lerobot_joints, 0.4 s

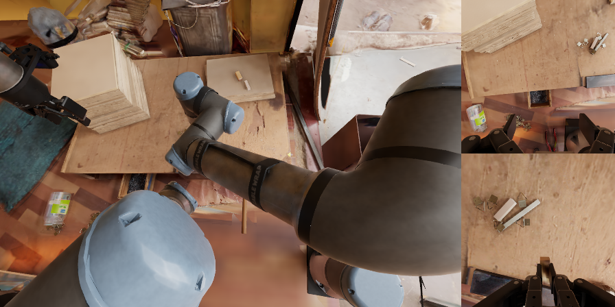R joints -28 -115 -97 -57 90 41, 402 178 84, 0 1 -100, 36 -93 0, 13. L joints -35 -68 -108 -94 90 54, 297 502 331, -1 0 -100, 2 -100 0, 88. Camera 81 -4 767, 36 11 -93, 13 -99 -7
{"right_j1.pos": -27.6, "right_j2.pos": -115.2, "right_j3.pos": -97.2, "right_j4.pos": -57.1, "right_j5.pos": 89.9, "right_j6.pos": 41.0, "right_grip.pos": 15, "left_j1.pos": -35.0, "left_j2.pos": -67.9, "left_j3.pos": -107.9, "left_j4.pos": -94.3, "left_j5.pos": 90.5, "left_j6.pos": 53.9, "left_grip.pos": 100}

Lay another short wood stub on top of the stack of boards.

{"right_j1.pos": -39.2, "right_j2.pos": -124.8, "right_j3.pos": -81.0, "right_j4.pos": -63.9, "right_j5.pos": 90.0, "right_j6.pos": 29.4, "right_grip.pos": 0, "left_j1.pos": -35.0, "left_j2.pos": -67.9, "left_j3.pos": -107.9, "left_j4.pos": -94.3, "left_j5.pos": 90.5, "left_j6.pos": 53.9, "left_grip.pos": 100}
